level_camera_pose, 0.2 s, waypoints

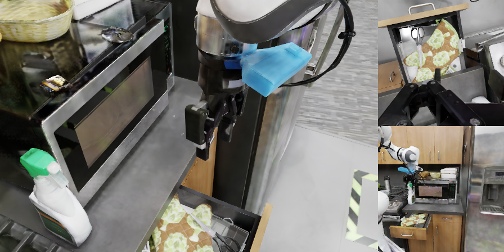R 43 406 367, -5 97 -22, -61 -20 -77, 66. Camera 705, 0 70 72, 100 0 0
R511601342495597478439480423066

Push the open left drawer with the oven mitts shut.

R517611339493596475440476424025
